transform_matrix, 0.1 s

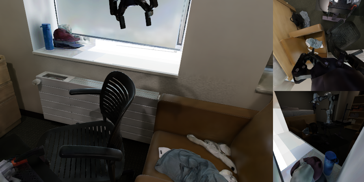R 478 -60 405, 5 -24 -97, -15 96 -25, 88. Camera 13 -419 507, 71 51 -48, 62 -78 8
matrix: -0.987 -0.154 0.054 0.478 -0.163 0.957 -0.241 -0.060 -0.015 -0.246 -0.969 0.405; gripper: 0.088

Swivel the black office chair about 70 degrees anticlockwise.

matrix: -0.934 -0.353 0.055 0.539 -0.357 0.918 -0.172 -0.016 0.010 -0.181 -0.984 0.342
